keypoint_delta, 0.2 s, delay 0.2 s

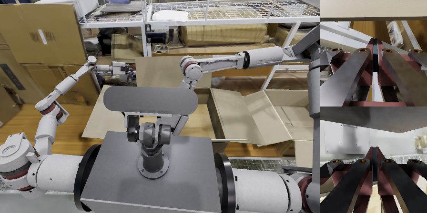R -31 537 313, -36 91 -20, -93 -36 4, 0. L -169 621 1011, 85 32 42, -8 86 -50, 0. Base. Head 0 47. Camera 981, -2 70 71, 100 3 0

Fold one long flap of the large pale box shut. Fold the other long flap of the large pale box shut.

R504501511502502501502502501 L509491496498504498499504497 B500500500
